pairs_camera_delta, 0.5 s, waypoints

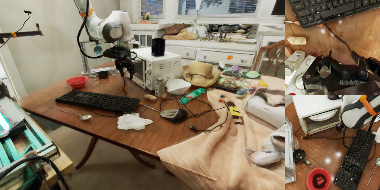R -93 -108 907, 3 83 55, -83 -29 48, 68. Camera 417, -3 -89 -46

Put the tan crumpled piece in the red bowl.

position x=+115 y=+54 z=-96 rotation rx=-0.6 ry=+5.3 rz=-1.2 grip=+21
